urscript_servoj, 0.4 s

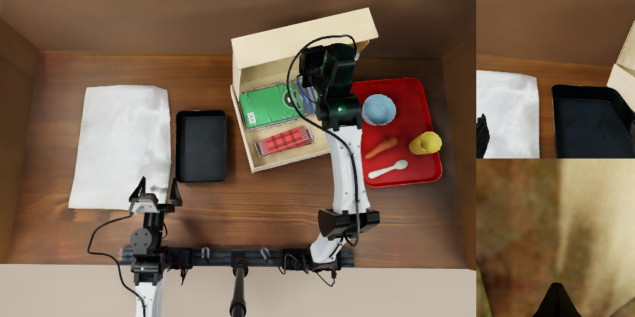R joints 6 116 125 -36 -6 86, 577 -171 362, 86 22 -46, -45 -11 -89, 0. L joints 2 1 1 -5 2 -6, 243 242 184, 100 -4 -8, -3 -99 12, 95. Camera 154 0 1056, 18 0 -98, 1 -100 0
servoj([0.0961, 2.0248, 2.1805, -0.6293, -0.1118, 1.4929]) # right
rq_move(255) # right
servoj([0.0354, 0.0129, 0.0121, -0.0859, 0.0407, -0.0979]) # left
rq_move(0) # left

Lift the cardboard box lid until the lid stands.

servoj([0.0969, 2.0238, 2.1835, -0.6243, -0.1089, 1.4952]) # right
